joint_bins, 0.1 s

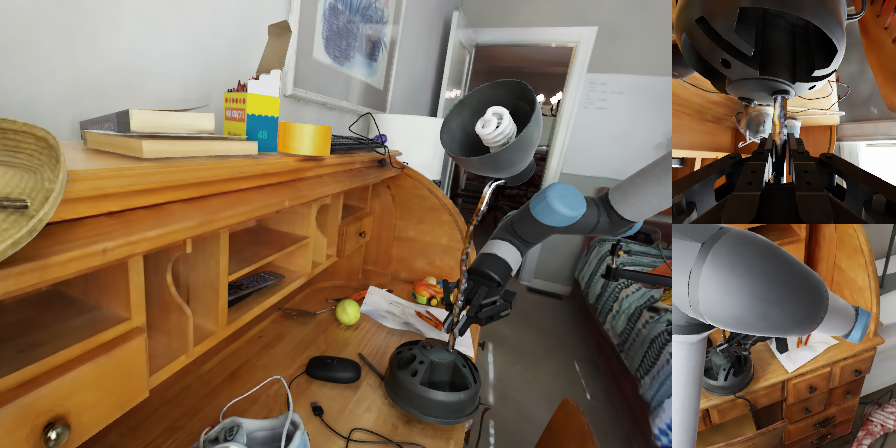R joints -235 -68 111 -88 -45 35, 477 -142 330, 28 82 -50, -95 32 -1, 11. Camera 459 477 645, 38 -89 -26, -91 -41 10

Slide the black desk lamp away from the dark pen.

128 120 150 99 138 161 0
